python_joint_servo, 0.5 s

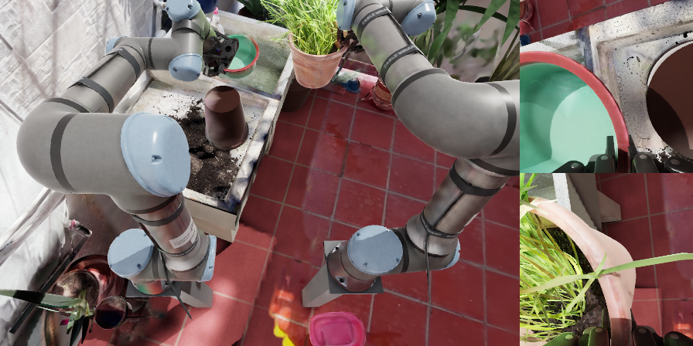R joints -85 -103 -86 -70 109 32, 635 -298 424, 15 33 -93, -40 -84 -36, 16. L joints -92 -97 -102 -50 80 -246, 602 100 386, 35 -19 -92, -81 44 -40, 13. Camera -183 -19 1080, 48 0 -88, -1 -100 -1
right.servo_j([-1.482, -1.803, -1.493, -1.226, 1.895, 0.556])
right.gripper.move(0.016)
left.servo_j([-1.601, -1.689, -1.783, -0.868, 1.391, -4.291])
left.gripper.move(0.013)

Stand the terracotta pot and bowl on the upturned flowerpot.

right.gripper.move(0.000)
left.servo_j([-1.515, -1.311, -2.067, -0.981, 1.353, -4.188])
left.gripper.move(0.000)
